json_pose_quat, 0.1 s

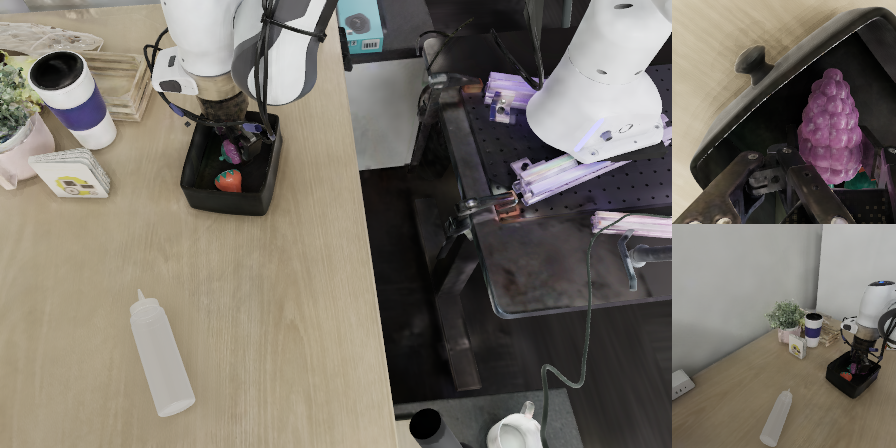R 571 -27 33, 0 1 -100, -58 81 1, 46. Camera 468 526 757, -6 -47 -88, -99 12 0
{"arm": {"position": [0.571, -0.027, 0.033], "rotation": [0.000, -0.305, 0.952, 0.003], "gripper": 0.046}}

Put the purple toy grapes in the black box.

{"arm": {"position": [0.572, -0.026, 0.032], "rotation": [0.000, -0.304, 0.953, -0.001], "gripper": 0.006}}
